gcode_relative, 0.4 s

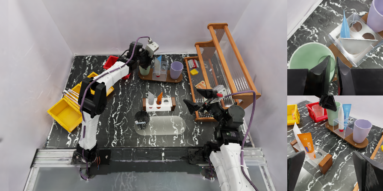R 245 -214 227, 80 60 5, 60 -80 -1, 90. L 526 -15 156, 61 -62 -49, -75 -65 -12, 7. Camera -123 11 849, 51 2 -86, 0 -100 -2

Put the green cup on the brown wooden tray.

T1 G91 G1 X0.0 Y0.0 Z0.0 A0.0 B0.0 C0.0 S90.0
T2 G91 G1 X-0.5 Y0.1 Z0.0 A0.0 B0.0 C0.0 S0.0
